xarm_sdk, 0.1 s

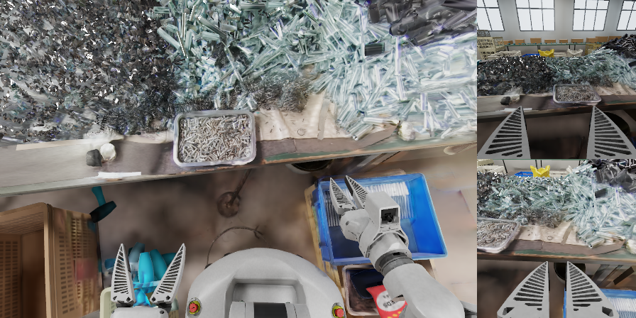R 515 -167 108, 75 13 -65, 18 -98 1, 31. L 340 274 185, 93 4 -36, 4 -100 -1, 119. Camera 360 75 796, 30 3 -95, 3 -100 -2
right.set_servo_cartesian([515.0, -166.8, 108.2, 179.5, -49.6, 10.4])
right.set_gripper_position(222)
left.set_servo_cartesian([339.6, 274.2, 184.6, -178.6, -68.6, 0.7])
left.set_gripper_position(842)

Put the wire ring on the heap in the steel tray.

right.set_servo_cartesian([556.1, -160.4, 99.1, 178.3, -45.9, 12.3])
right.set_gripper_position(230)
